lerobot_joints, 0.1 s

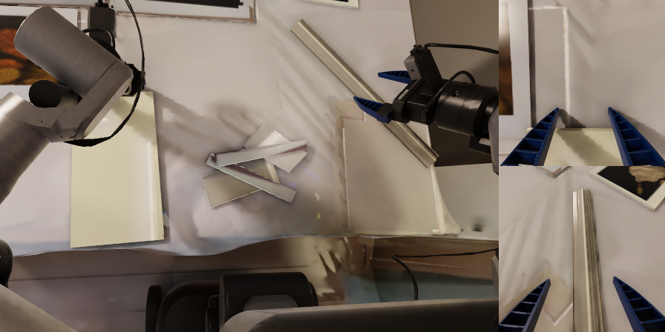R joints -17 -37 -1 -102 120 -69 58, 465 -216 40, 52 47 -71, 67 -74 0, 84. L joints -38 62 -34 -96 -126 -74 -128, 464 319 13, 35 2 -94, 7 -100 0, 66. Camera 146 192 703, 21 -19 -96, -4 -98 18
{"right_j1.pos": -16.9, "right_j2.pos": -37.0, "right_j3.pos": -1.3, "right_j4.pos": -102.3, "right_j5.pos": 119.9, "right_j6.pos": -69.4, "right_j7.pos": 57.8, "right_grip.pos": 82, "left_j1.pos": -38.1, "left_j2.pos": 62.4, "left_j3.pos": -34.2, "left_j4.pos": -96.0, "left_j5.pos": -125.9, "left_j6.pos": -73.7, "left_j7.pos": -127.9, "left_grip.pos": 65}

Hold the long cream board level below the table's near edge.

{"right_j1.pos": -16.9, "right_j2.pos": -37.0, "right_j3.pos": -1.3, "right_j4.pos": -102.3, "right_j5.pos": 119.9, "right_j6.pos": -69.4, "right_j7.pos": 57.8, "right_grip.pos": 82, "left_j1.pos": -36.9, "left_j2.pos": 63.8, "left_j3.pos": -34.0, "left_j4.pos": -98.3, "left_j5.pos": -125.3, "left_j6.pos": -74.2, "left_j7.pos": -128.9, "left_grip.pos": 64}
